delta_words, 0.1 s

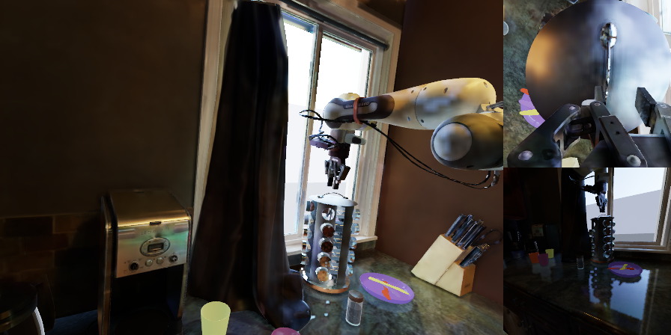R 334 130 952, -2 99 10, -25 -10 96, 36. Camera 523, 1 9 100, 100 -8 0

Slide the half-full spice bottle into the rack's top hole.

R right 10 up 1 near 57 tipaway 1 ccw 8 close 1
